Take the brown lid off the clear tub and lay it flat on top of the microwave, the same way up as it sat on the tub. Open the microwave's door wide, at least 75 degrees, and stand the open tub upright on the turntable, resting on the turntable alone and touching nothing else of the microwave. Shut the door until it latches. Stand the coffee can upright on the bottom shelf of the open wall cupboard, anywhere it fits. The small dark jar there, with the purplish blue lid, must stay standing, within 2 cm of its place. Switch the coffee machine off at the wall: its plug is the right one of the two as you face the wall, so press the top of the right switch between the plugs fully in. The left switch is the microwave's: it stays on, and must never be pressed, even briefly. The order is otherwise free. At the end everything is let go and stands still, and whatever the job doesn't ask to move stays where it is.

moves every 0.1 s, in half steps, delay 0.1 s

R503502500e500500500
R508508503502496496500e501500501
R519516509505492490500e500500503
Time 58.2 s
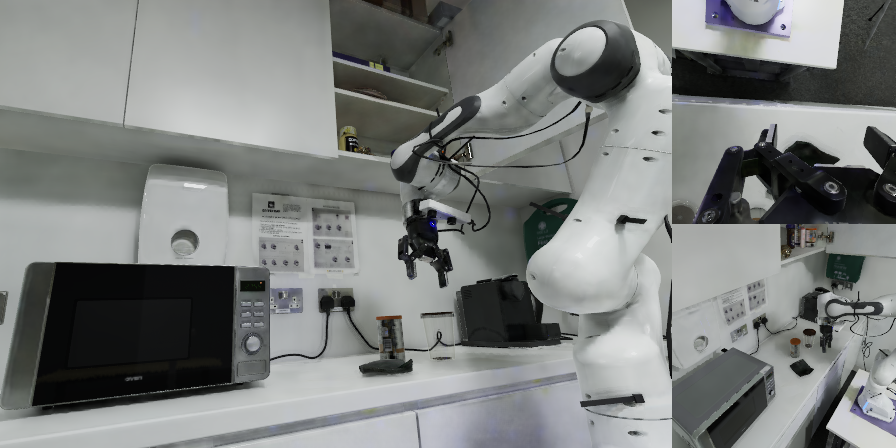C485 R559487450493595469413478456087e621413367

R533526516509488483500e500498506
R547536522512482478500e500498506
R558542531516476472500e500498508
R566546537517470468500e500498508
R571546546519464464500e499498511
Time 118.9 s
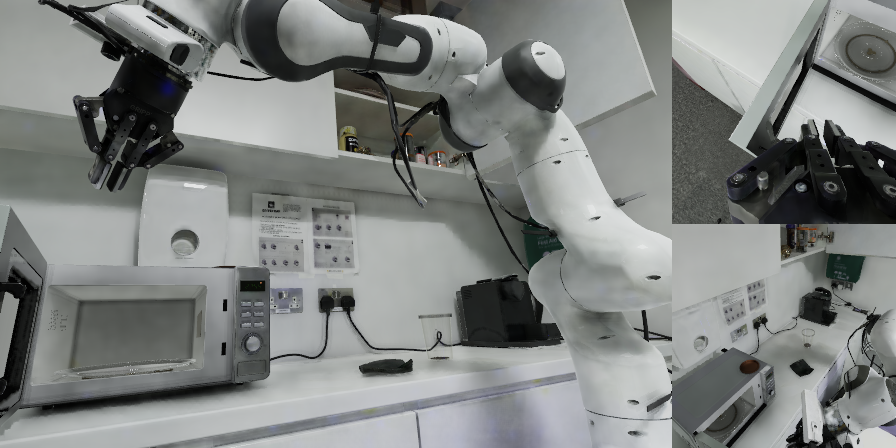C485 R434455355443573539556499583018e581415380

R621430595519528521520
R621430595520528522530
R620430594520528522525
R620430594519528524530
R617432591519528524521
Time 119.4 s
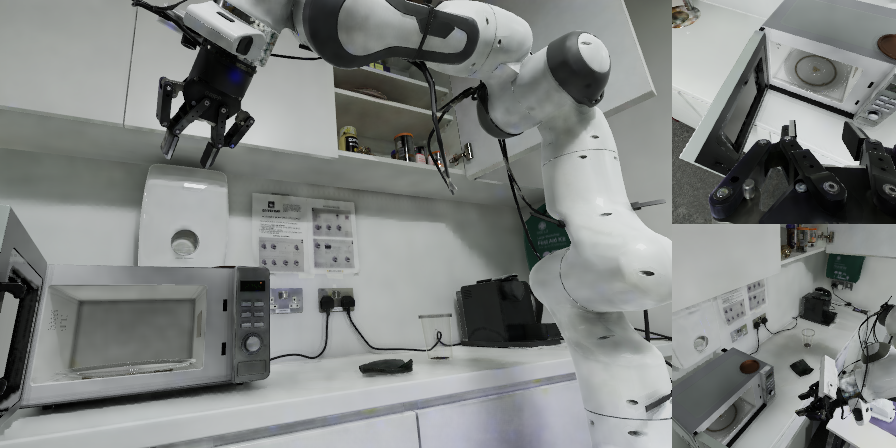C485 R453439371445564554569498572056e599410381

R616432592520528522527
R615430591520528522518
R583454565516520518515
R553478541512512513508
R527498521509506510500
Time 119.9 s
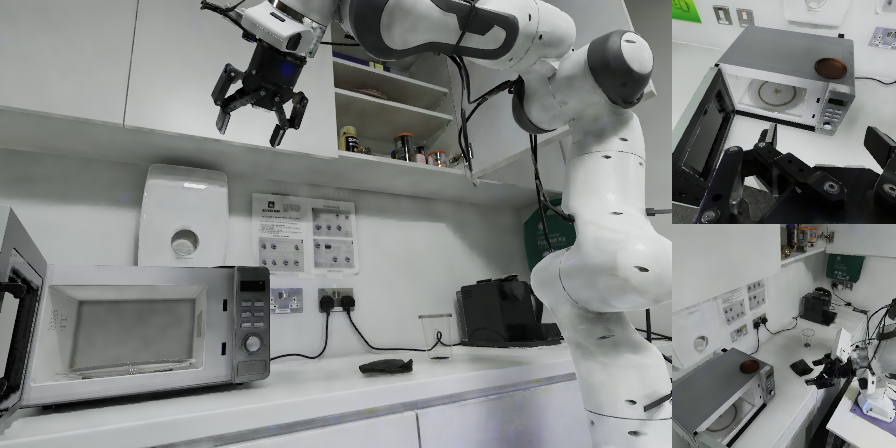C485 R471426385450555567579499561088e615409381

R512506513508504509500
R507506510508504509500
R505504509508504509500
R504502504507502507500
R504500499505500506500
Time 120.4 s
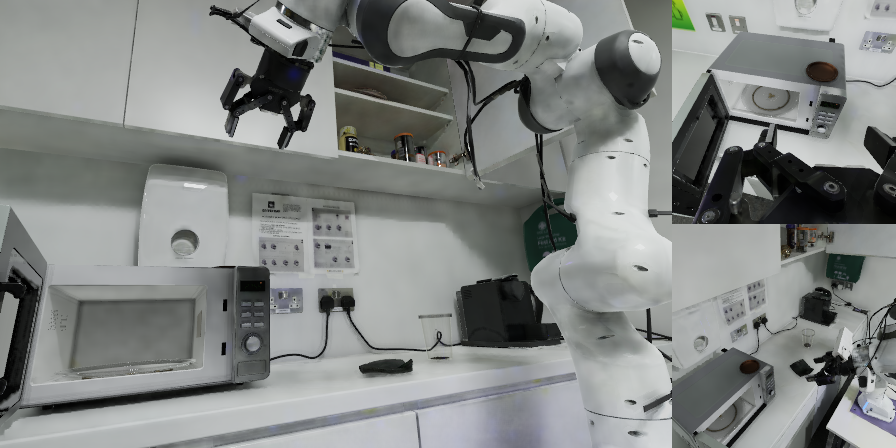C485 R473427387451552570581499558088e618410381

R502496496
R499496496
R496496498
R496498501
R496500501
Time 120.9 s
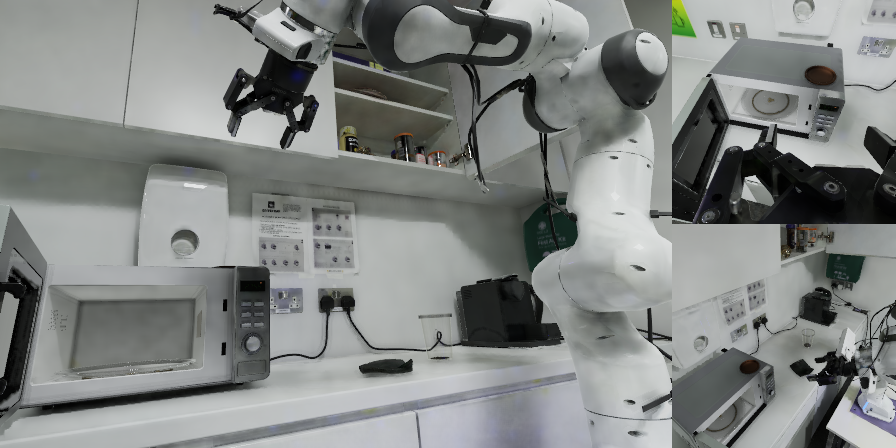C485 R474426387449550571581500558088e619410380

hold
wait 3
R496506514500502500500e496500501
R496520555501512501500e493498504
R496540617507524505500e488498505
R504566688511540506500e481496509
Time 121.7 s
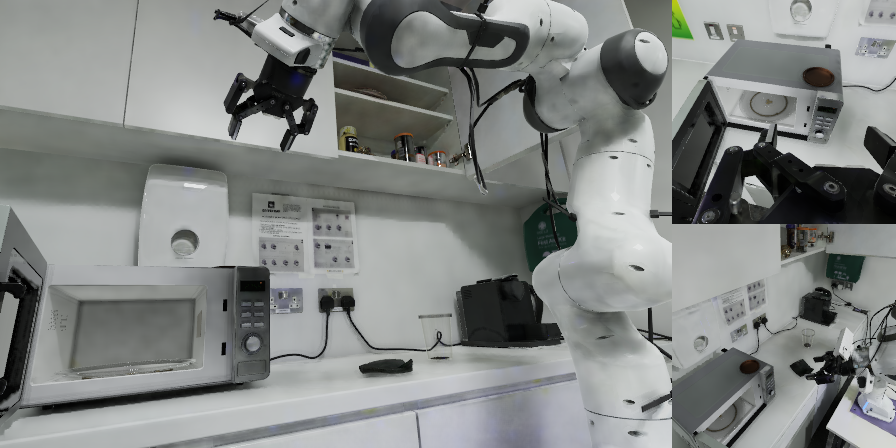C485 R474427391451549572583500556088e619410380

R519592747517550506500e475496512
R516576688513538505500e478496509
R539590710517542506500e478496512
R576604739521548508500e479498516
R567582685517536506500e487498512
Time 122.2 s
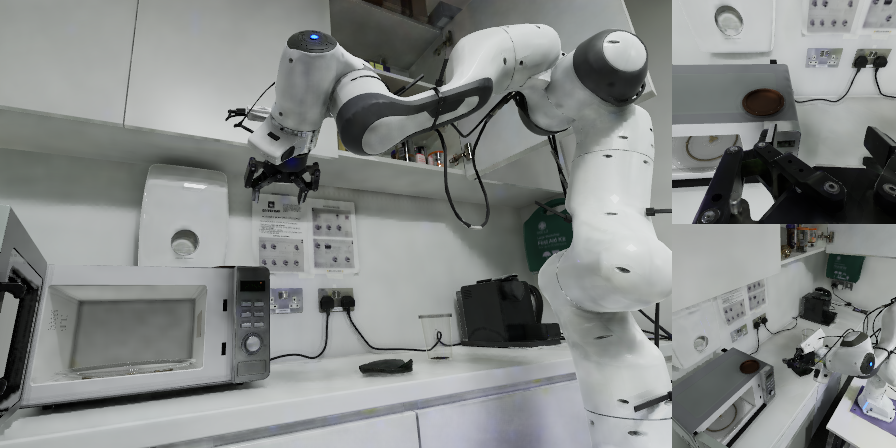C485 R478441432473538588595498530088e615409382

R601606713518540505500e485498516
R640622729521542505500e485498519
R615596674517532504500e491498517
R651620684515532502500e489498521
R685634678517532504500e490498522
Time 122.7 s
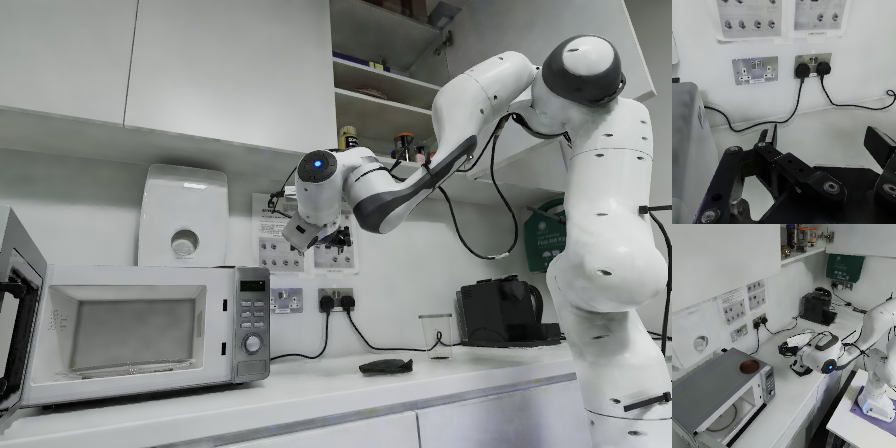C485 R500462475498526597600497503088e612409385

R645602627513524502500e494500517
R677624623510524502500e493500519
R697632604510524502500e495500521
R729650595507524502500e497500524
R670614559503516503500e501500518
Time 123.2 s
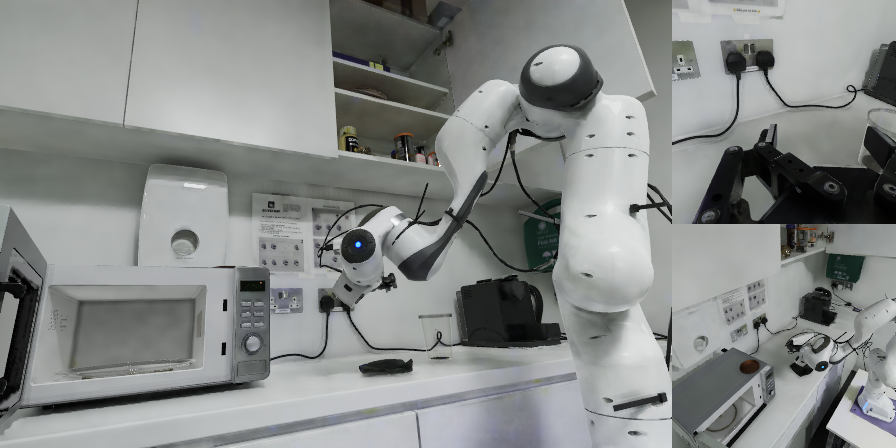C485 R540489504518517597598497482088e611409389

R661608535500514503500e503500516
R646596516500510506500e505500514
R648596509498510507500e506500513
R633586501495510507500e505500512
R591556496497508506500e505500509
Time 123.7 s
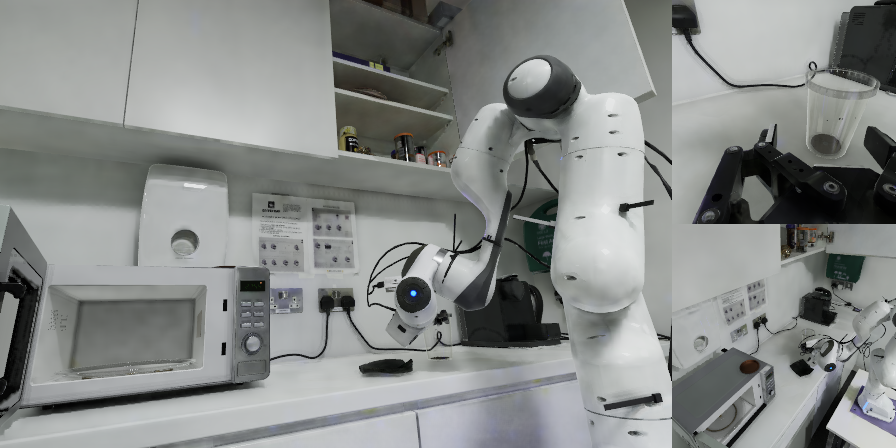C485 R568510508525520595597498475088e611409392

R545524499e504500504
R513502505
R501492510
R499490511
R499490511
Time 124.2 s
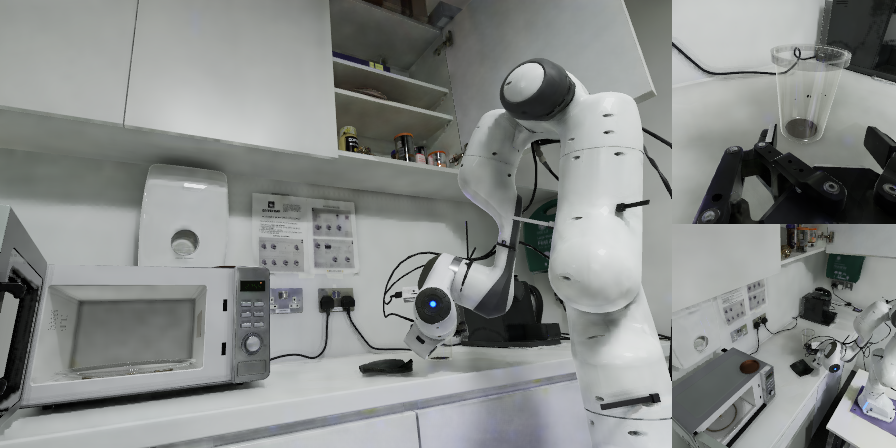C485 R577516506527522594596499472088e611409392

R499490511
R501492510
R500492508
R498492507
R496494504
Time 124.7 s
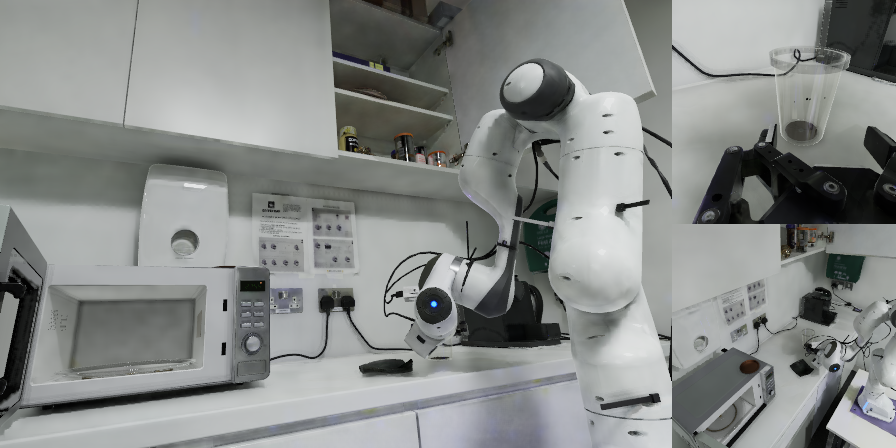C485 R577515507527521594596500472088e611409393

R496496501
hold
hold
hold
hold
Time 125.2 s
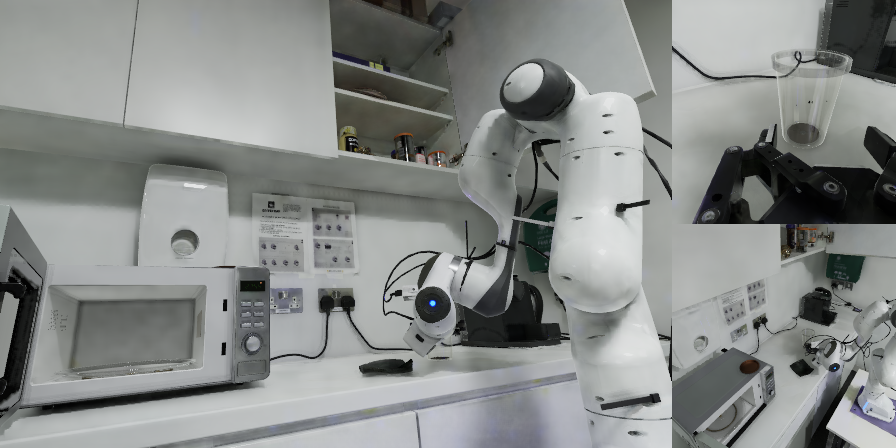C485 R577515508527521594596500473088e611409393

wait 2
R503516519500494500500
R507532537500490500500
R512542554500488500500
R512550564497490500500
R512544570497494500500
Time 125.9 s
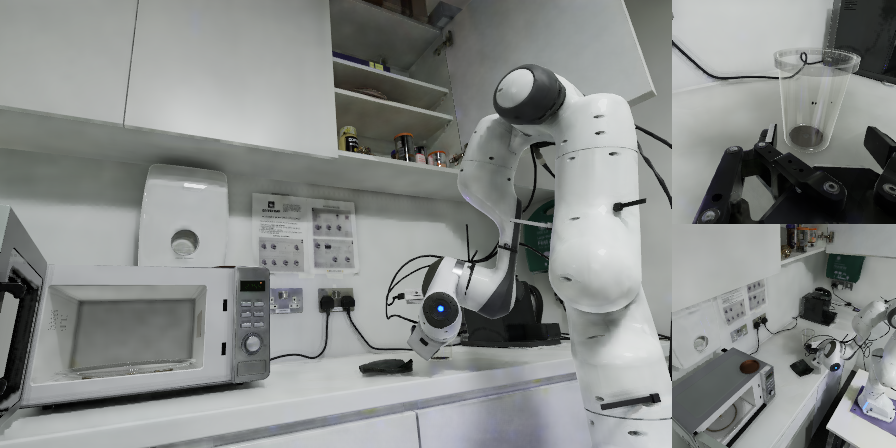C485 R578517513522519596598500478088e608409397

R509538573
R508530568
R505526563
R506522554
R505518547
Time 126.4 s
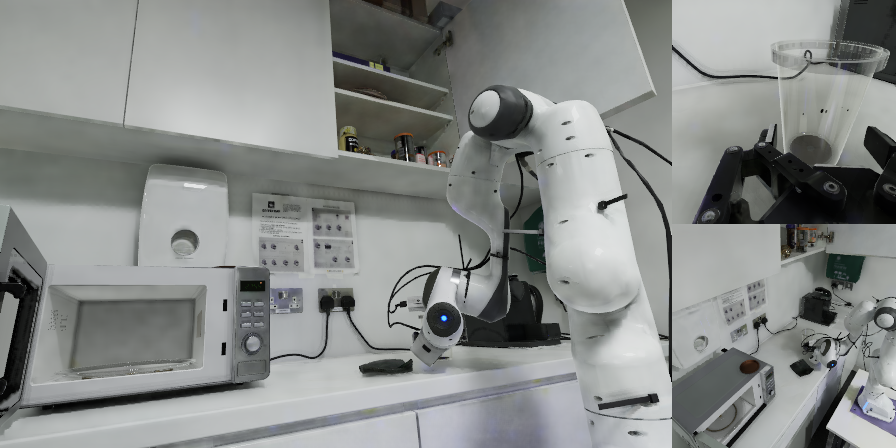C485 R580520523521519596598499479088e602411404

R506516543
R507516540
R506514530
R502514520
R499514511
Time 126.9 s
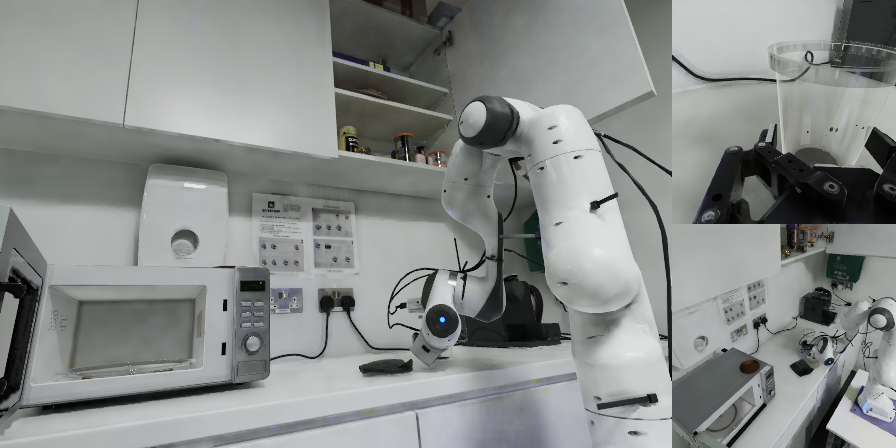C485 R581521529521519596598499479088e599412408

R498514507
R498512504
R498512504
R500510503497498503460
R500506503499498501460
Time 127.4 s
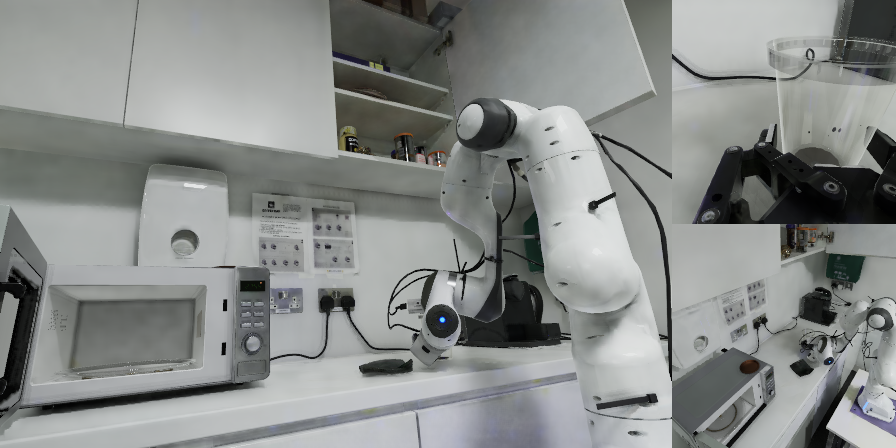C485 R581522530521520596598499479085e598412409

R499504501499500501460
R496502498499500501460
R497502497500500500460
R497502497500500500460
R500502497
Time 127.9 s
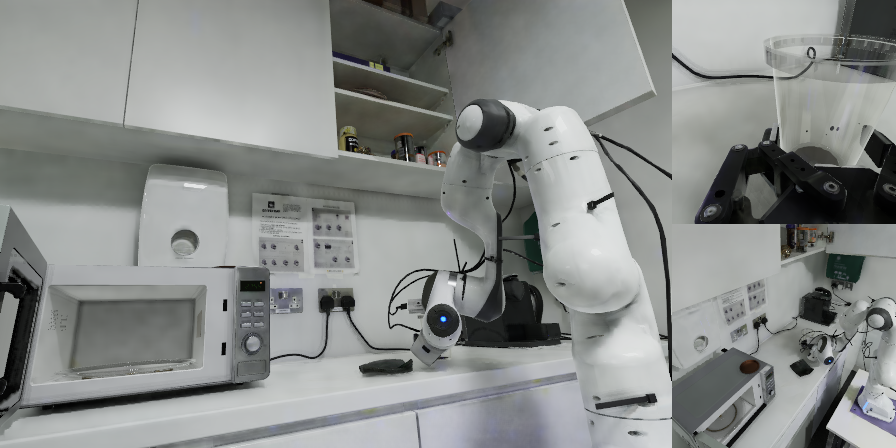C485 R581522531520521596598500480082e598412409

R500502497
R500502497
hold
R499486496
R499470493
R489446473
R480424451
R468404421
R463392396
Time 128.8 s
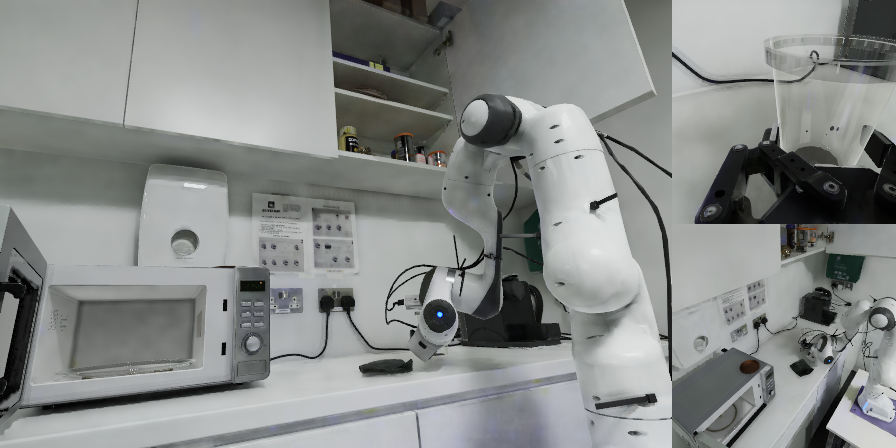C485 R578518529519521596598501480082e601411405

R459388378
R464386371
R468386370
R474388370
R475392371503502494490
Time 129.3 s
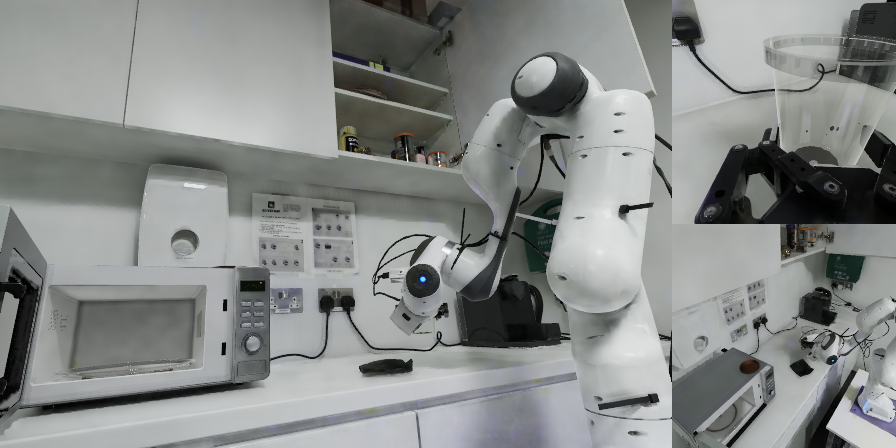C485 R566501512518522596598502481082e616409387

R476396373503504494490
R478398374500504494490
R479402379500504494490
R480404380500502494490
R480406383499502493490
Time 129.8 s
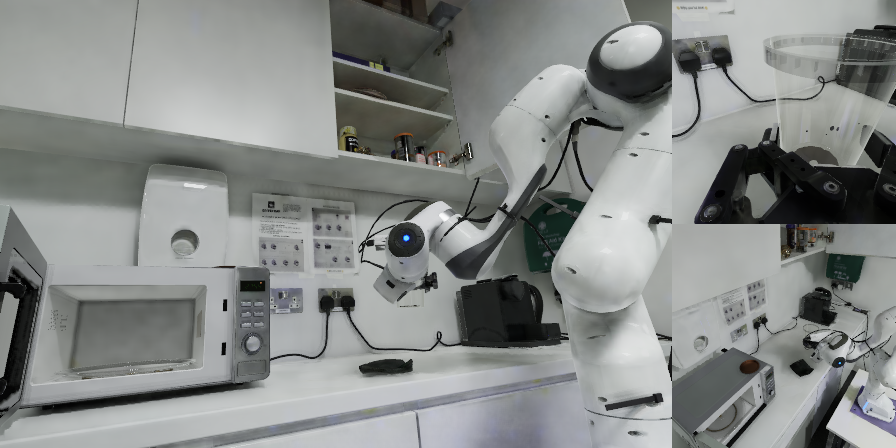C485 R555483491518521596598503481082e632414372

R482410384497504494490
R479410387497504494490
R474408391497504494490
R470406392496504493490
R484434426495504494490
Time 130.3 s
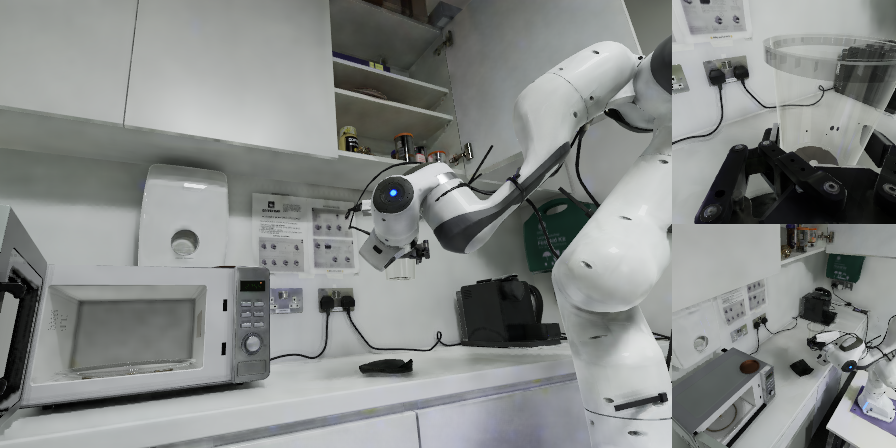C485 R547467470518519597598503481082e643419367

R499462457493504493490
R513486485493506493490
R520496495493506493490
R520498495493506493490
R520498495492506494490
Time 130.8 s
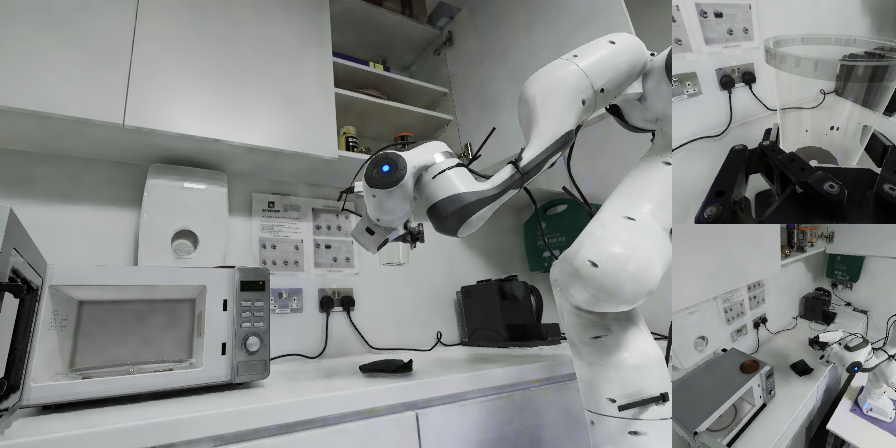C485 R544460463517518597598503482082e644420367

R514496495493504495490
R509494498
R506496497
R503498500
hold
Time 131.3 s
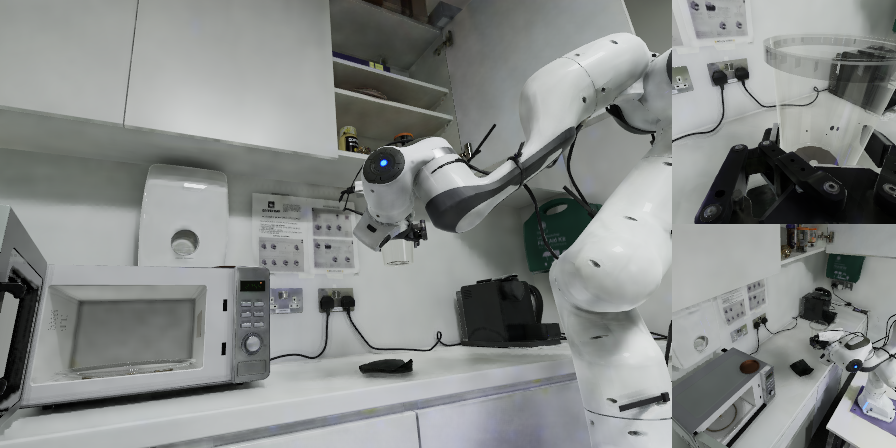C485 R546460463520521596598500480082e645420368

hold
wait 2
R490500498503498500490e491496502
R461498492506492497490e476486509
R414494483510484496490e448470520
R356494469516472494490e412454531
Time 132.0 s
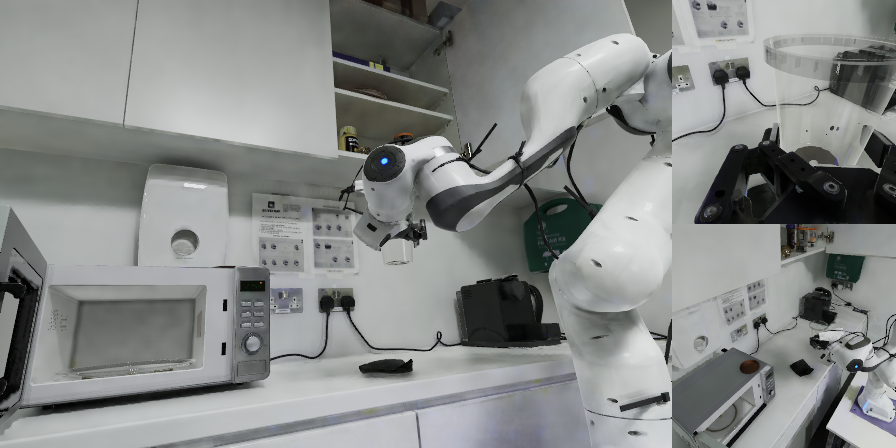C485 R544460462519521596598499481082e644420369

R297502452520462492490e372442543
R248524431520452495490e335436553
R299530448514464498490e361450543
R280554427510458499490e339458546
R256576397507450499490e324470547
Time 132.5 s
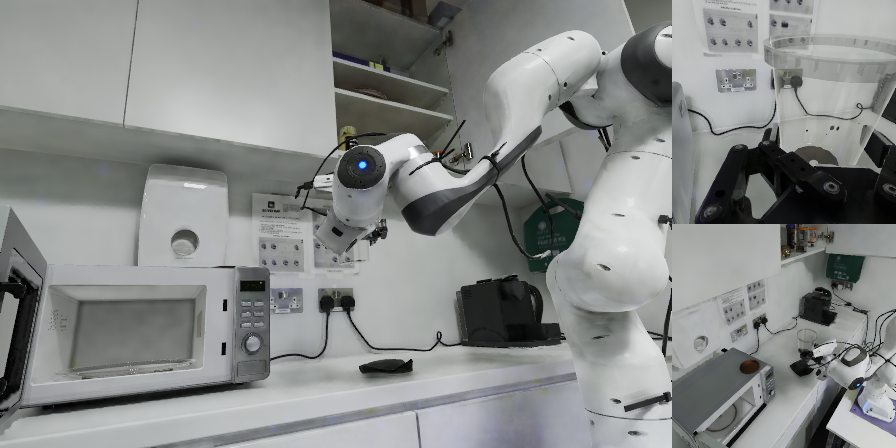C485 R514460451497511599600494503082e628413375

R303564414504458502490e358480537
R288592382500452503490e338490539
R276618355494446503490e324504538
R323598382496456504490e360508527
R322620357490456504490e344520525
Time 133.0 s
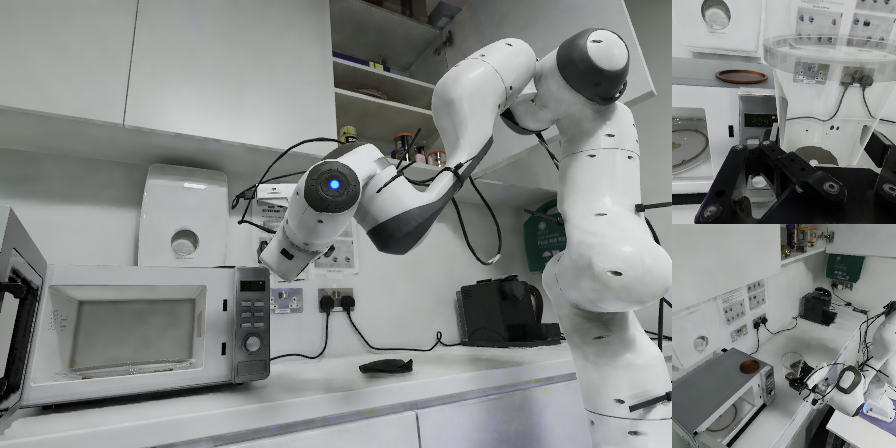C485 R479472430469510595594492532082e604410381

R326634341484454503490e342532522
R365606374486462505490e377530517
R373618366483464505490e376538515
R387616370480466505490e386542514
R400610375480468505490e396542513
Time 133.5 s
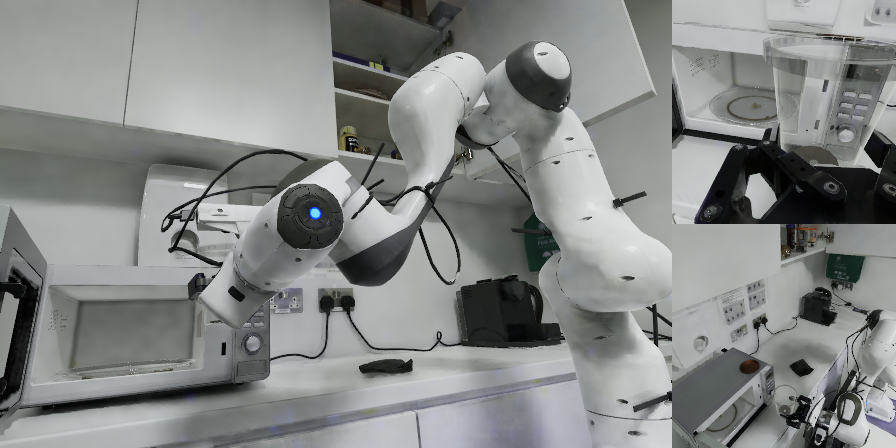C485 R455490404448515584584494554082e583413383

R423592400481474503490e416536511
R448564437487482504490e444526510
R465538467490488504490
R475522482491492505490
R482516486491492505490
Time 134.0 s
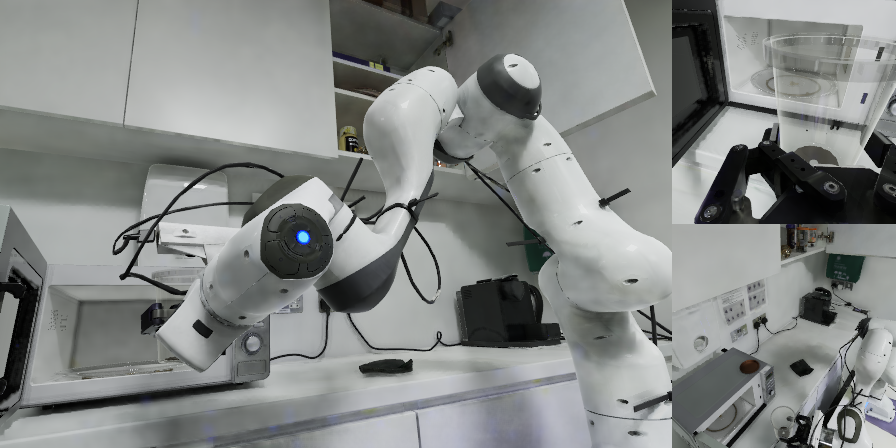C485 R446501391440520577578496562082e571418384

R485516487494492505490
R486518488493492504490
R489518491494494503490
R494514497
R497508500
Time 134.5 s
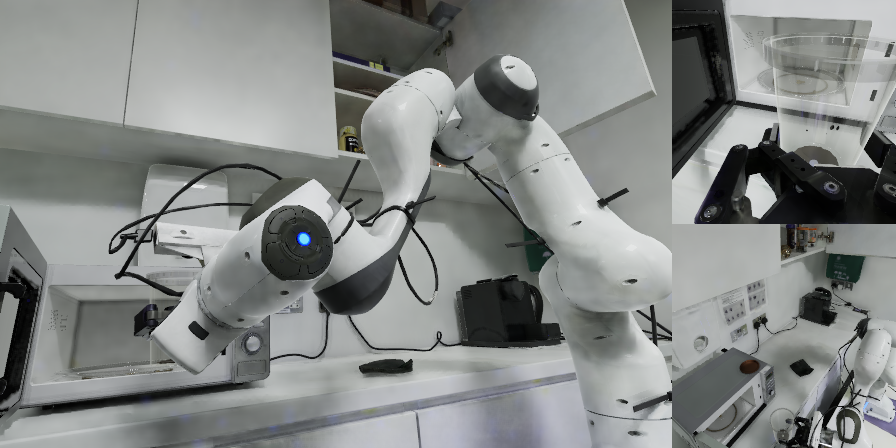C485 R444503389437521575577499564082e571418384

hold
hold
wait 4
R484498512500502500490e488506505
R438500542499506501490e458524516
R385504588497512500490e420550534
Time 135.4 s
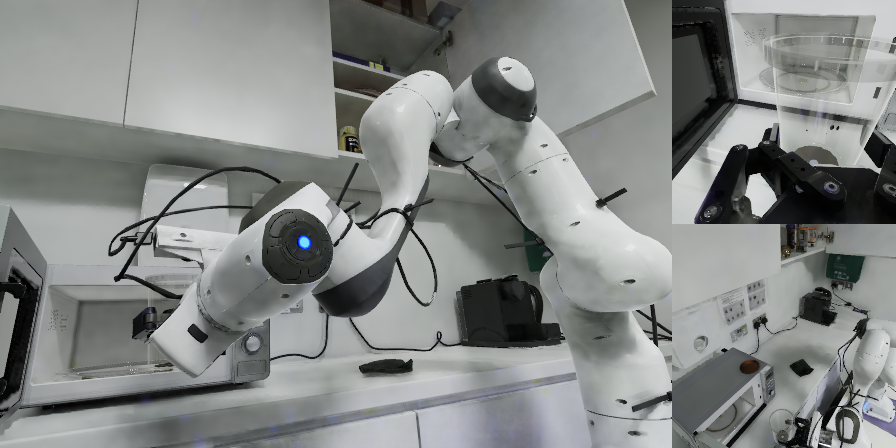C485 R443503390437521575576500564082e569420386

R345514635499516499490e390576548
R336528659502518496490e380592555
R365536636502516493490e394586547
R411536581502510493490e426564529
R451524526502504493490
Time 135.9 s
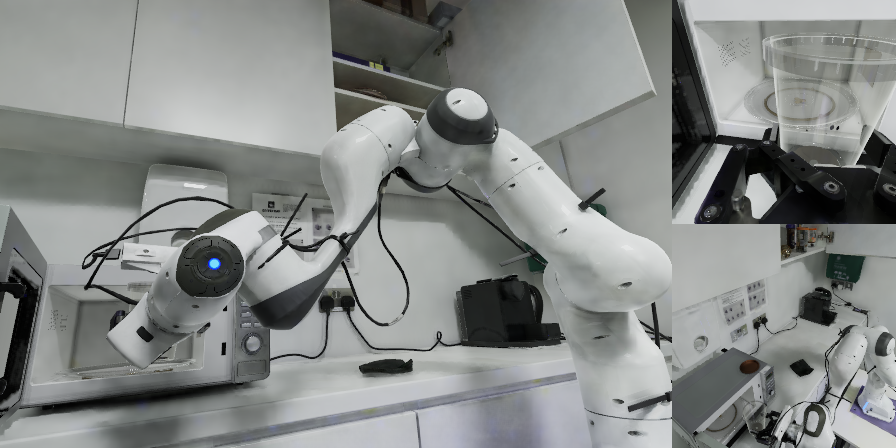C485 R420505417445520581583503556082e556428393

R474510492503500494490
R485500484503498494490
R491496487504500496490
R493498493504500496490
R496502496
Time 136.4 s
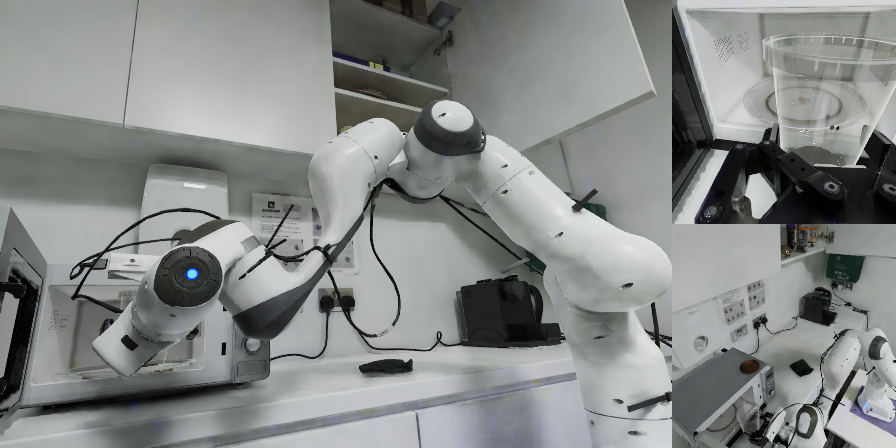C485 R417506416444521580582502557082e552432395

R499504501
R500504503
R501502504
R503500503
R504498502
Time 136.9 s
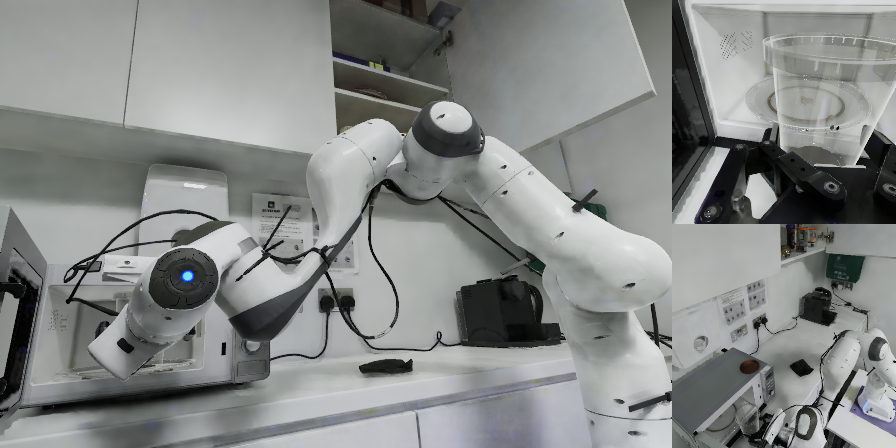C485 R416506416444521581582500557082e551433394

R506498500
R504498499
hold
hold
hold
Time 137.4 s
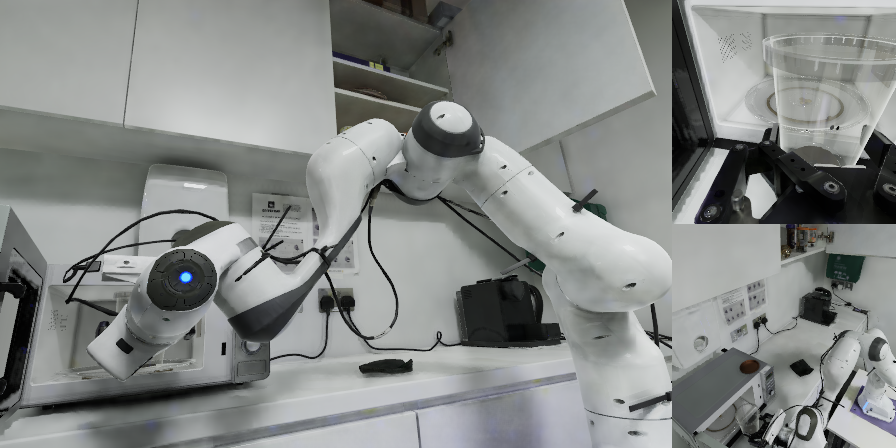C485 R416506415445520581583500556082e551433394

R495500513
R488500522
R480500532
R474502537
R468506540
R463508539
R457510542497494497490
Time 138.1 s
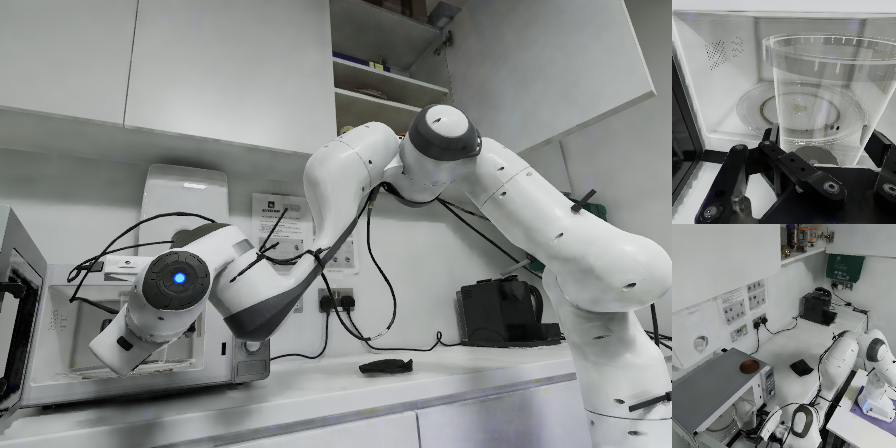C485 R415505421447519583584500554082e550434395

R455508543497494497490
R451508547499492499490
R448506547499492499490
R445506550500492500490
R442506552500492500490
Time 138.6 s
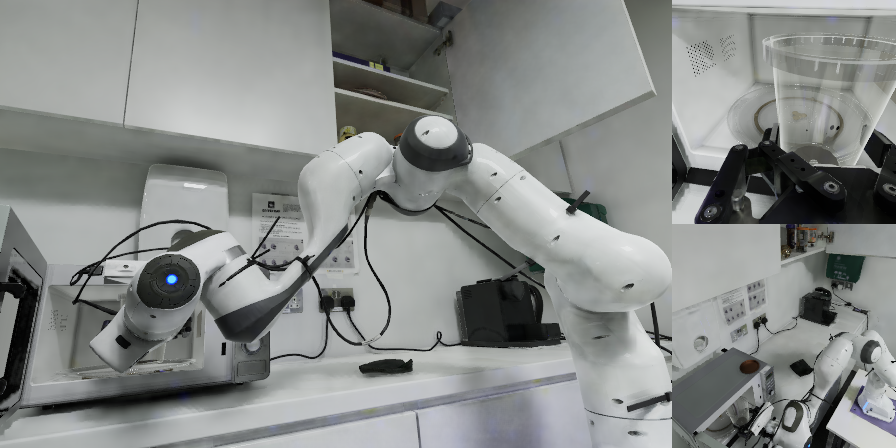C485 R410505430448521583585499553082e547438398

R441506554500490500490
R442508555500490500490
R444508554499492501490
R445510550500492500490
R447510546500492500490
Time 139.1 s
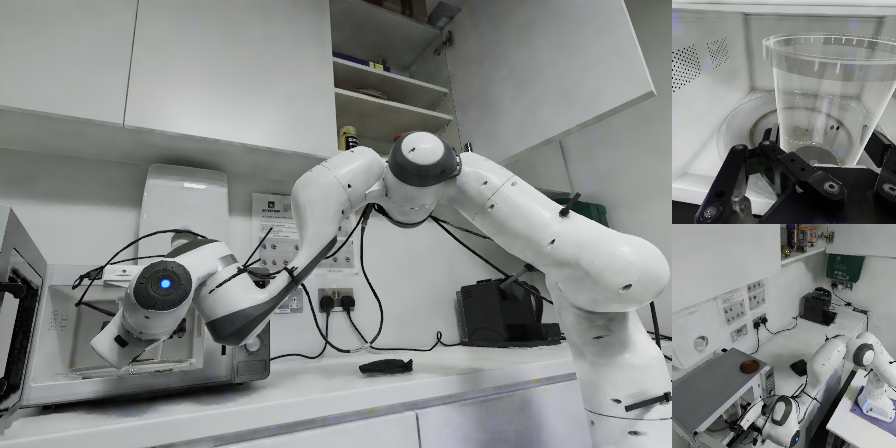C485 R403505440448521583585500553082e544443402

R448512541500492500490
R454516536501490501490
R459518529501490501490
R468522518501492501490
R476524509500492500490
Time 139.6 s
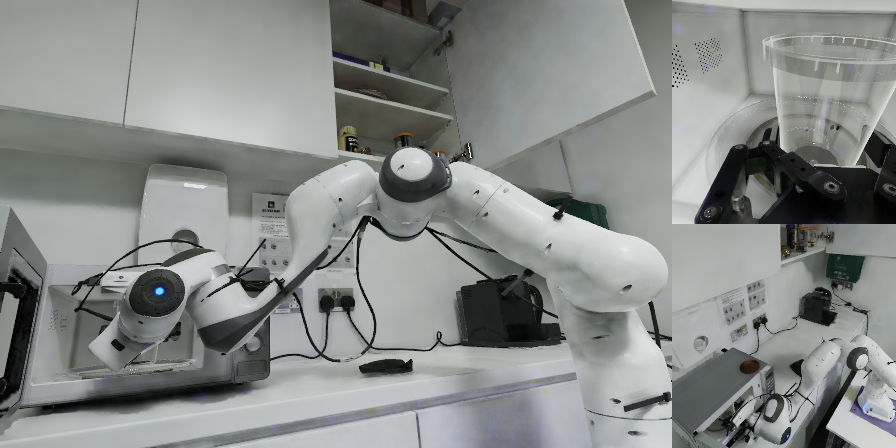C485 R398507447448521583585500553082e541448404

R479524503500492500490
R482524501500492500490
R483516499501490501490
R485514498501492501490
R486516499500492500490
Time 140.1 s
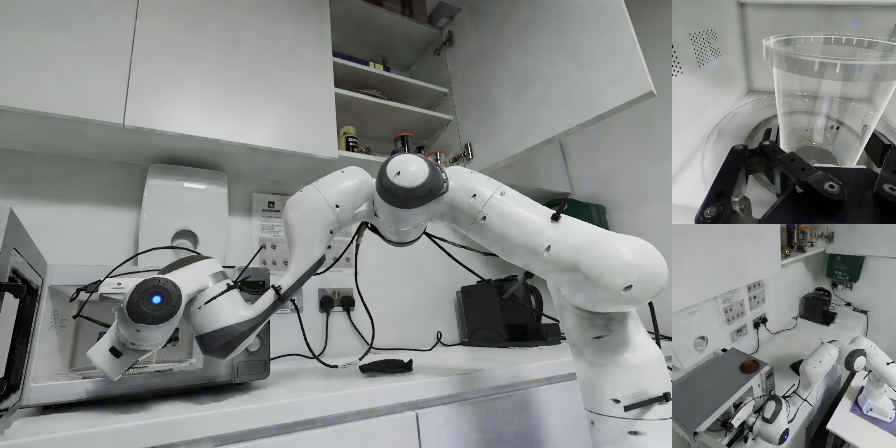C485 R397510448448521583585499553082e539451405

R487516498500492500490
R487516498500492500514
R487516498500492500506
R489516499499492501506
R493512501
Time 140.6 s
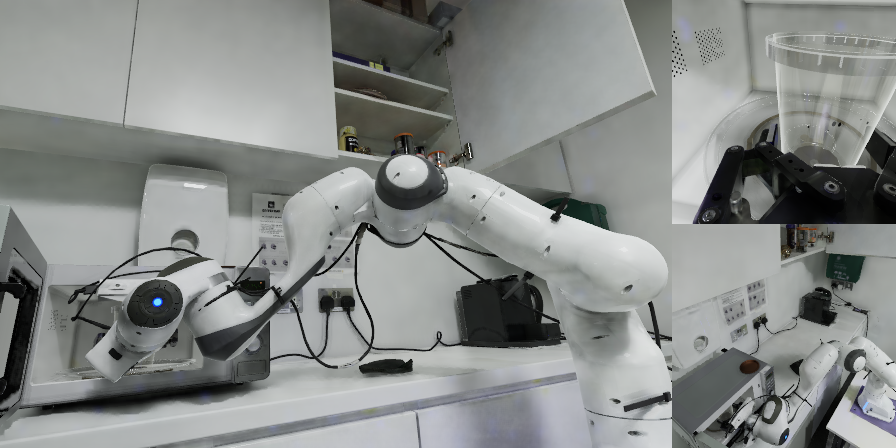C485 R396511448447521582584499555087e539451405

R496500504
R498490504
R500488500
R501490499
R503494497
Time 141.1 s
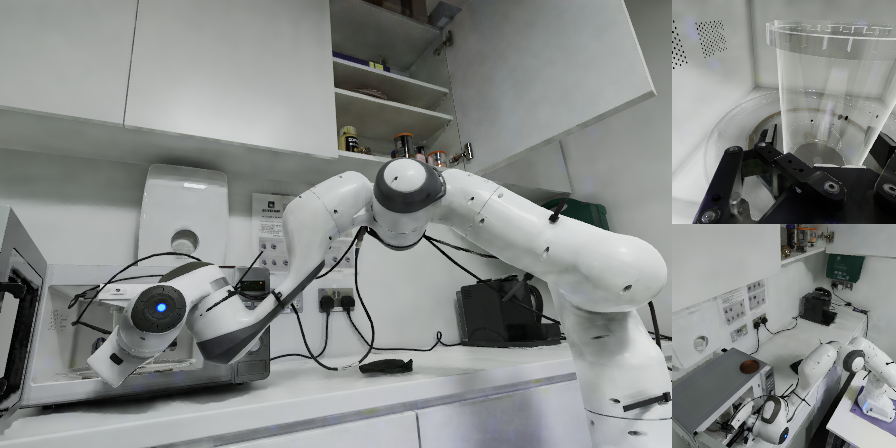C485 R394512448445521581583500556088e539452406

R503496497
R503498497
R512496486
R518494475
R527492467
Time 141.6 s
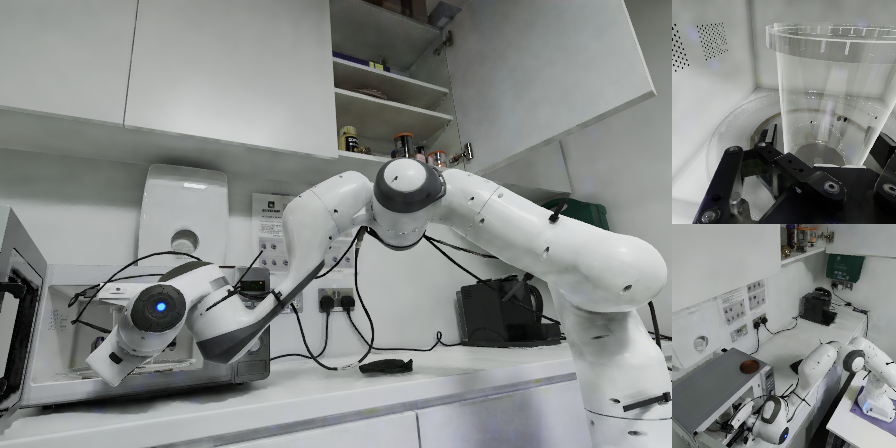C485 R394512448445521581582501557088e539452405

R536492462
R548490454
R558486448
R568480438503506497500
R577474430503506497500
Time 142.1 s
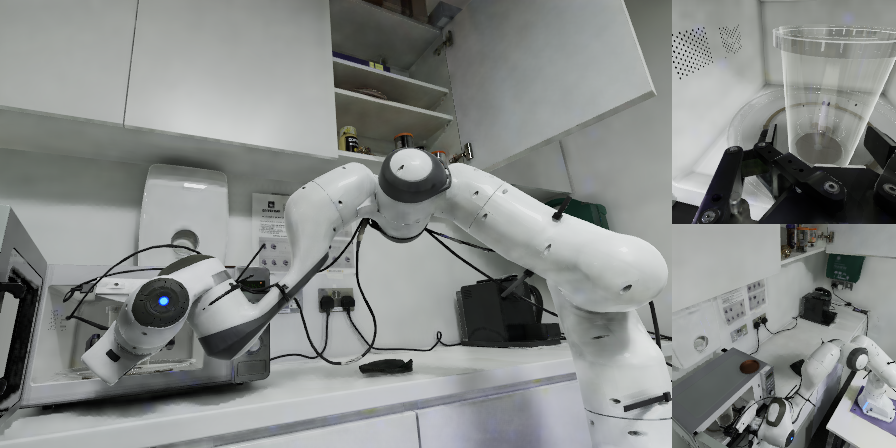C485 R397511440442521579581502559088e541448403

R574476441503508497500
R578468443503508497500
R581462446502508496500
R581458446500508497500
R571466462500508497500
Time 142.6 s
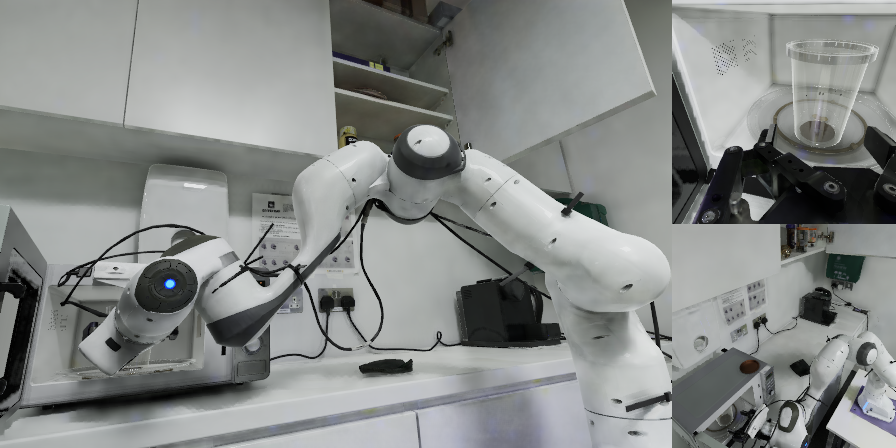C485 R404505427442520579580501559088e546440399

R580456449502510496500
R591444434502510496500
R579456447502510496500
R564470466502508496500
R548488494503508494500
